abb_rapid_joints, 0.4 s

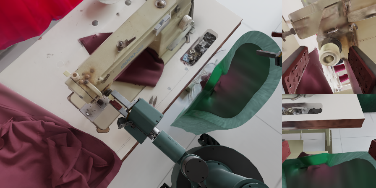R joints 68 -85 70 132 -20 -61 -157, 318 -415 83, 78 0 -63, -2 -100 -3, 86. L joints -77 -131 122 -81 -53 -29 25, 566 68 112, 100 0 -1, 1 -34 94, 41. Camera 412 127 687, 18 -20 -96, -75 -66 0
T_ROB_R: MoveAbsJ [68.1,-85.1,70.0,131.6,-20.4,-60.8,-157.2], vmax, fine, tool0;
T_ROB_R: g_MoveTo 86.0;
T_ROB_L: MoveAbsJ [-77.5,-131.5,121.5,-81.2,-53.0,-29.4,25.2], vmax, fine, tool0;
T_ROB_L: g_MoveTo 41.4;

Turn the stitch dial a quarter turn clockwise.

T_ROB_R: MoveAbsJ [68.4,-85.3,69.6,131.7,-20.7,-61.3,-157.2], vmax, fine, tool0;
T_ROB_L: MoveAbsJ [-75.8,-130.6,123.5,-82.7,-53.7,-30.0,26.1], vmax, fine, tool0;
T_ROB_L: g_MoveTo 42.4;
